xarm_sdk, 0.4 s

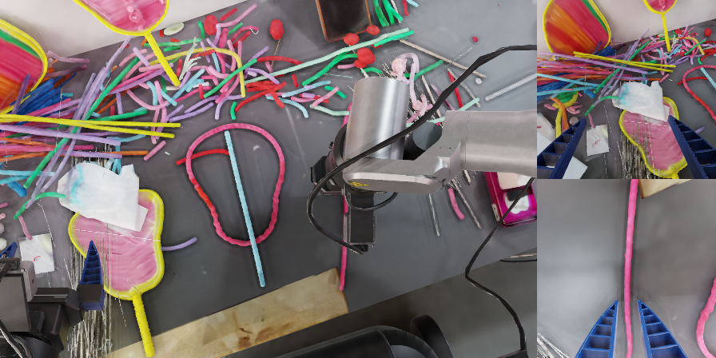R 309 -127 20, -9 3 -100, 29 96 0, 24. L 340 305 151, 77 -24 -58, -30 -95 0, 102. Camera 211 37 1002, 15 -5 -99, -32 -95 0
right.set_servo_cartesian([309.4, -127.5, 20.1, 180.0, -5.4, 162.9])
right.set_gripper_position(201)
left.set_servo_cartesian([340.0, 305.4, 151.1, 179.9, -54.2, -17.4])
left.set_gripper_position(850)

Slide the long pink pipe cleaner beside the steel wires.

right.set_servo_cartesian([305.2, -127.1, 11.5, 180.1, -5.8, 163.0])
right.set_gripper_position(202)
